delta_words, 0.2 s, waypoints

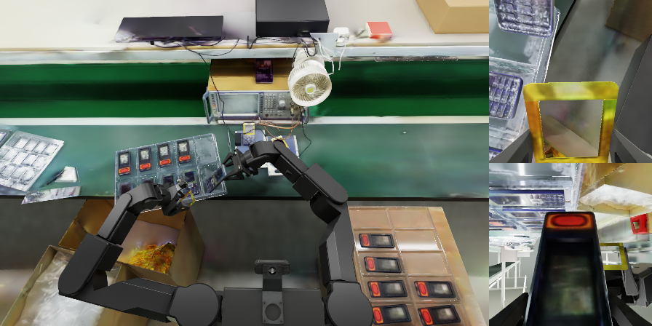R -103 962 611, -85 48 -21, 24 0 -97, 53. L -251 997 506, 54 80 25, 41 0 -91, 53. Camera 1860, -2 83 56, 100 3 0

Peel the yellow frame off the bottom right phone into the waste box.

R right 0 close 11 L left 19 down 25 near 30 tipnear 2 ccw 1 tipleft 4 close 3
